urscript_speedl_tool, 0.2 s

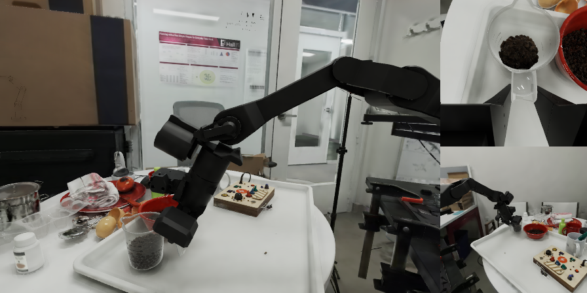R -82 252 398, -43 90 10, 16 -3 99, 22. Camera 332, 0 19 98, 100 -2 0

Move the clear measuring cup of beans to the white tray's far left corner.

speedl(in_tool([-0.007, -0.001, 0.015, 0.00, 0.00, 0.00]), a=5)
rq_move(254)
